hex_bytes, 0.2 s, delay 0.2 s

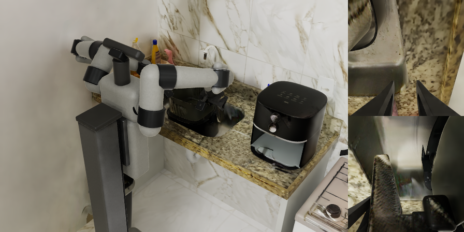R 200 1094 1690, 24 93 26, -76 1 64, 86. L -94 1091 1750, -6 98 17, -72 7 -69, 27. Camera 1337, 0 56 83, 100 0 0

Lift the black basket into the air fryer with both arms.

7CE8298148008008008098AE8357D48127DA81BCE9
